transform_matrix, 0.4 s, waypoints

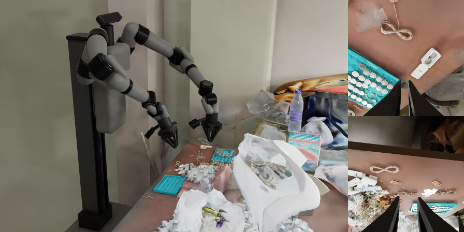R 351 -90 75, 42 5 -91, -11 99 0, 21. L 475 58 60, -1 -1 -100, -67 74 0, 9. Camera 927 -1648 819, -33 88 -34, 94 35 0
right matrix: -0.903 -0.105 0.417 0.351 -0.095 0.994 0.046 -0.090 -0.419 0.002 -0.908 0.075; gripper: 0.021
left matrix: -0.739 -0.674 -0.014 0.475 -0.674 0.739 -0.010 0.058 0.018 0.002 -1.000 0.060; gripper: 0.009

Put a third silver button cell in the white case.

right matrix: -0.904 -0.104 0.416 0.351 -0.094 0.995 0.044 -0.090 -0.418 0.001 -0.909 0.075; gripper: 0.022
left matrix: -0.895 -0.445 -0.006 0.438 -0.445 0.895 -0.005 0.069 0.007 -0.002 -1.000 0.061; gripper: 0.003
